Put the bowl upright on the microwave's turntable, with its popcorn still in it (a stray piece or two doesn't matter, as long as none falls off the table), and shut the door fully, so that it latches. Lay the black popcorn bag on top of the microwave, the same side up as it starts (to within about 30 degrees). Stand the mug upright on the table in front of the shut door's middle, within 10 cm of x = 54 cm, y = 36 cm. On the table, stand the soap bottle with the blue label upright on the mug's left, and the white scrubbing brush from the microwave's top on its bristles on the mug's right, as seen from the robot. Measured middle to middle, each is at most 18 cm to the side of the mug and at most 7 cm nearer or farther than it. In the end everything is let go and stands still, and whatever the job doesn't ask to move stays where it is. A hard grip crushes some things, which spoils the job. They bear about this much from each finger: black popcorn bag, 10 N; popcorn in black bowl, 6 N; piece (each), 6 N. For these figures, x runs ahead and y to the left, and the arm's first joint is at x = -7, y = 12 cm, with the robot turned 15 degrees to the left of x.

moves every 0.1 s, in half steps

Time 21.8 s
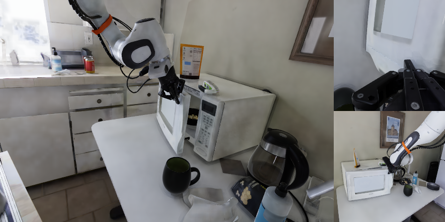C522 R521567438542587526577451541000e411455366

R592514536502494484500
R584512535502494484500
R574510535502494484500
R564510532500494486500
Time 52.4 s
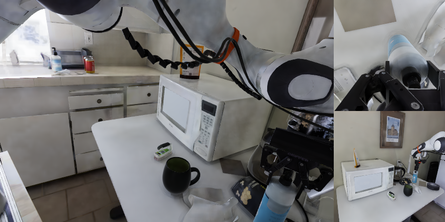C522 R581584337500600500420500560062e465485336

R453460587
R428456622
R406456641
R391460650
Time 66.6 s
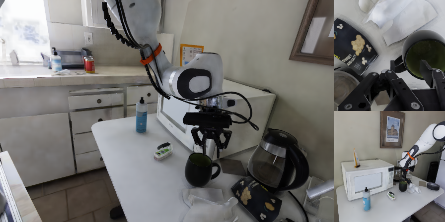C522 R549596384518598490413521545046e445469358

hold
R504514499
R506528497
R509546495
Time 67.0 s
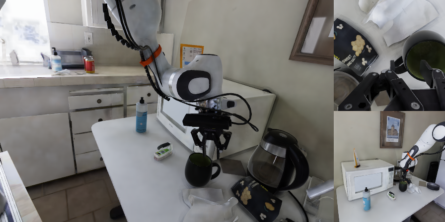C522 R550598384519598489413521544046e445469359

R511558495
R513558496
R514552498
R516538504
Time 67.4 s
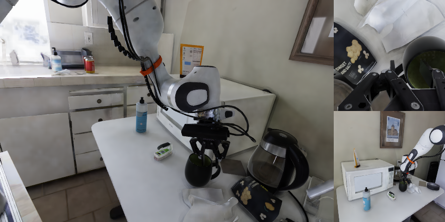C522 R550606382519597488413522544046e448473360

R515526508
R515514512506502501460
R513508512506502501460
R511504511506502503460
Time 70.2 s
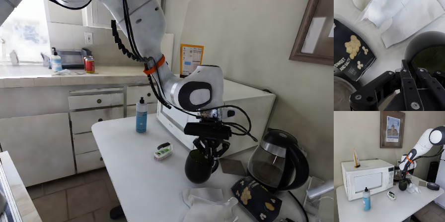C522 R551605385517598490413520545008e449474360

R504460486
R504460486
R501462488
R497472490
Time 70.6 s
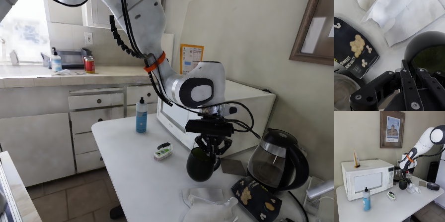C522 R552601384518598490413521546008e448472359

R495484493
R493496495
R496504498
R500506498
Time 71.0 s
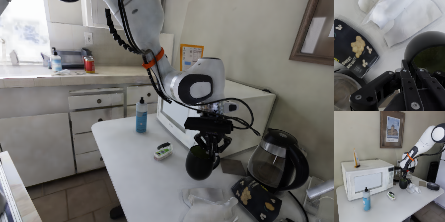C522 R551600383518598490413520545008e447471358

R504504499
R508502499
R508502499
R508502501
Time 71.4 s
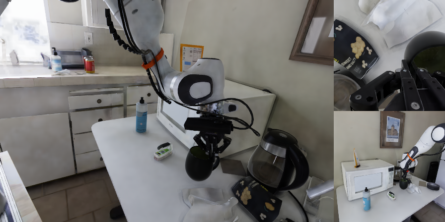C522 R551600383518598490413521545008e446471358

R508502503
R506502503
R506502503
R500490512
R493480521
R467468552
R442456579
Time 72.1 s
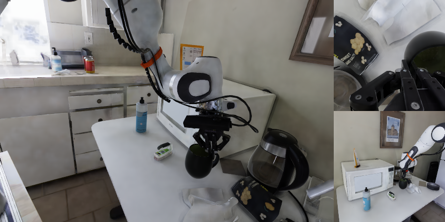C522 R550598387520598490413522544008e445470359

R412450606
R388448619
R376448622
R372448619499504506492
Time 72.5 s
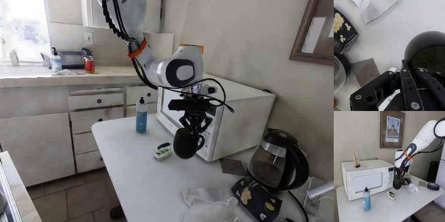C522 R537592408521597491413522543008e437466364

R375454613499504506492
R379460610
R388476605
R394490604
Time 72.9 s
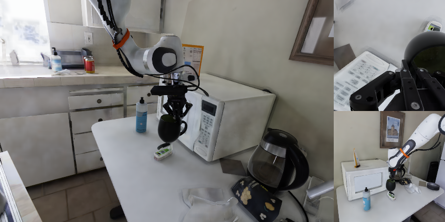C522 R520587428520598492413521544008e428463368

R405514595
R418530591
R435548581
R450562574
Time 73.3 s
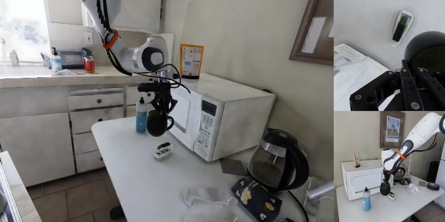C522 R506590442519598492412520544008e424464373

R464570564
R472572559
R482568550
R489566543
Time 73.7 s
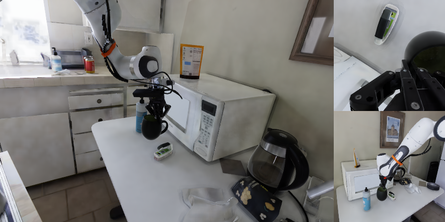C522 R501600448518598490413521544008e425470379

R496558532
R499552524
R502542518
R502532516
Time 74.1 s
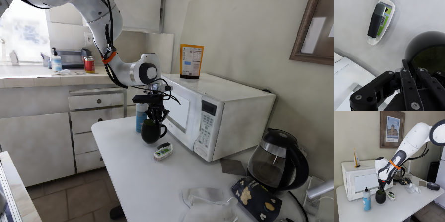C522 R500607450519598490413521544008e426475382

R500522514
R500514514
R499508512
R499508512
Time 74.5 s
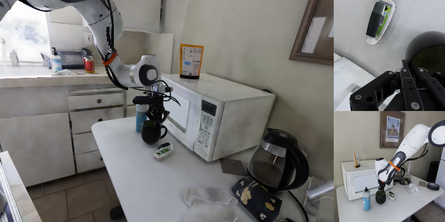C522 R501608451519598490413522544008e426476383

R499508510502502500528
R497508510502502500528
R497508508502502500526
R496512503500502502517
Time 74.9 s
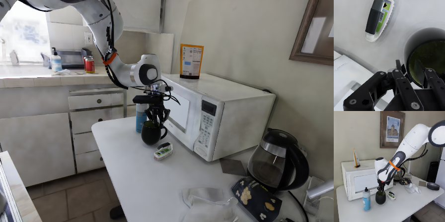C522 R501607452519598491413522544033e426476383

R496514500500502502508
R498512498
R500508498
hold
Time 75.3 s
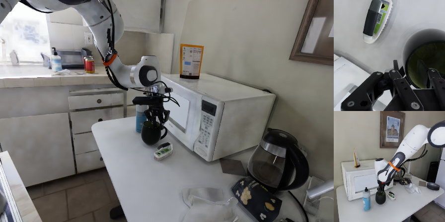C522 R500609452519598490413521545037e426477384

hold
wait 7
R496484500
R492466501
R488442502
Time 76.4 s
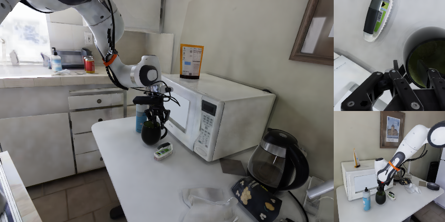C522 R501608453519598491413521545037e426476383

R484420500
R495426477
R509438457496498501500
R538462418494490501500
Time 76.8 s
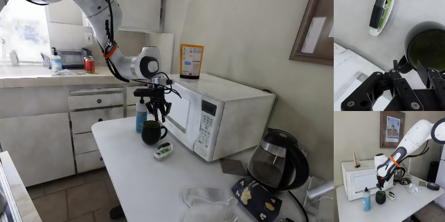C522 R502599453519598492414521546037e426472380

R565480385492484501500
R588488360490476499500
R599486353492470497500
R601480353493466495540
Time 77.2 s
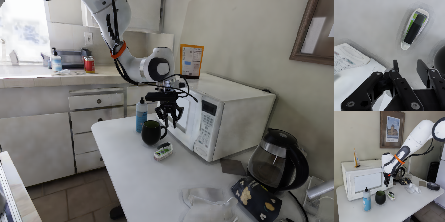C522 R517598435520598491410522538038e431470374

R597474357493462495540
R594468363491460495540
R593464367491458495539
R596462375491456495530
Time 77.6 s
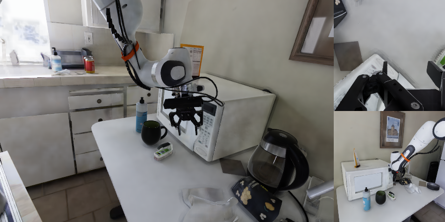C522 R534595415523597491406525521072e437468366

R600460379491456495521
R607466388488456497512
R614472397488456497500
R626490409489458495500
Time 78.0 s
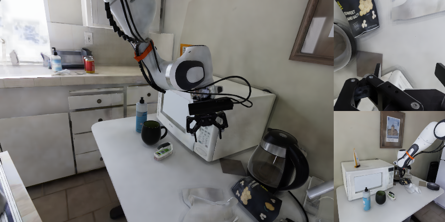C522 R551590397527596492404527502089e444468358

R637510418489458495500
R644544431489460495500
R648570442489460495500
R636590457489466495500
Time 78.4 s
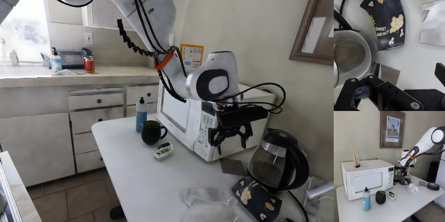C522 R570594383529595492405528485089e454476353

R625602467491468495500
R599600482493474495500
R580592492495478495500
R556570501495484495500
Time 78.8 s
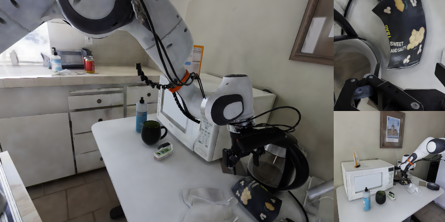C522 R582609378531595492407528475089e464491352

R539552507497486496500
R527528509497490496500
R519512508497492496500
R515500506497492496500
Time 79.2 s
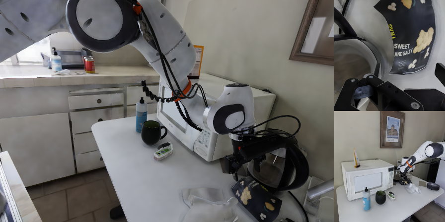C522 R585614379531595492408528473089e466497352

R512498503496492498500
R510498501496492498500
R508500501496492498500
R504502500498494498500
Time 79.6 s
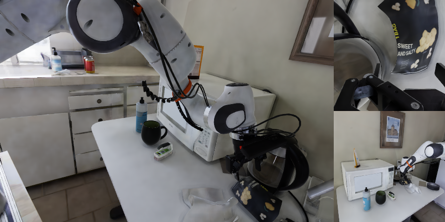C522 R586613379532594492409529471089e466498352

R504502500
hold
hold
hold
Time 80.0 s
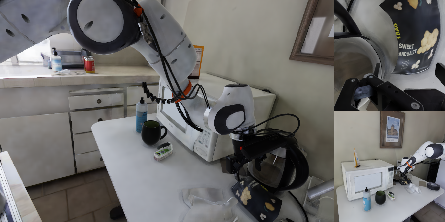C522 R586614379533594493409529470089e467499352

R500510500
R500520500
R502544500
R504562499
R499558496
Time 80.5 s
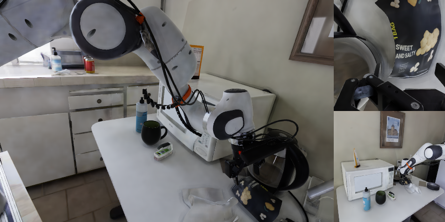C522 R586619379533594493409529469089e467501352

R491546493
R481524488
R474506485
R468496484
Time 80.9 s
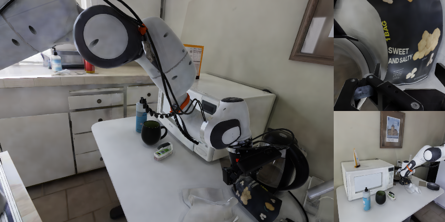C522 R585625378534594494410530469089e468504352

R464492481
R465488488499498508500
R467484492498494514500
R467482504499486524500
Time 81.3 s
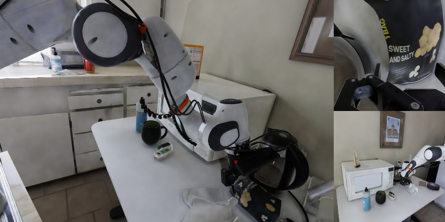C522 R583626378532595495410529466089e468504351

R465482510500478534500
R467480520501472542500
R471480525504468547500
R474492531505472541500
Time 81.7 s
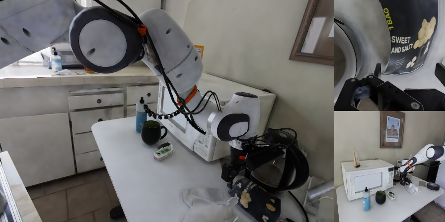C522 R579623379514599497412511453089e470504346

R477510535508476535500
R473538539507484523500
R469558540506492515500
R472564533505496511500
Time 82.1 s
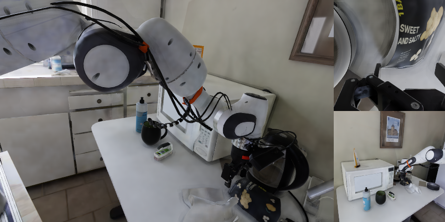C522 R576626383504600499416503446089e472511345

R477560525503500508500
R487544521503500506500
R492530519
R494516517
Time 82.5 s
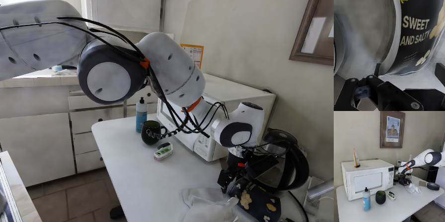C522 R575634383503600499416502445089e472516346

R494506517
R492502517
R490500519
R488500519
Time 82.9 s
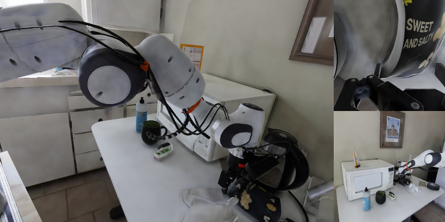C522 R575634383503600500416502446089e472518346

R486500518
R486500512
R491500505
R496500498
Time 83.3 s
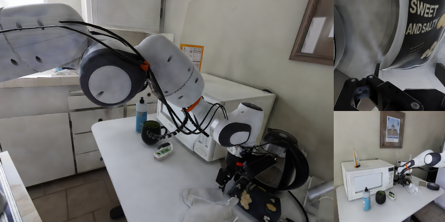C522 R574634386501600501416502446089e472518347

R499500494
R501500494
hold
hold
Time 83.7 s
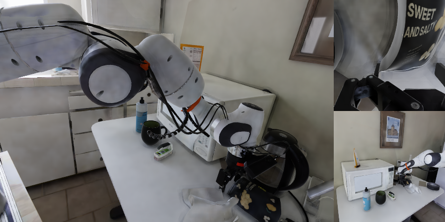C522 R574634385501600501416501446089e472518347

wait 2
R502500498
R505500495
R509502489500496500500
R512504485
